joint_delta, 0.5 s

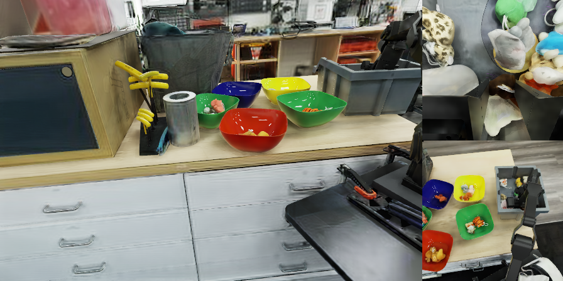R joints -44 142 128 -70 -8 -20, 377 -335 51, 17 3 -98, -40 -91 -10, 30. Camera -187 581 387, 81 -33 -48, -41 -91 -6

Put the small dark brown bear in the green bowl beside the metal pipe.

R518393426532553542496
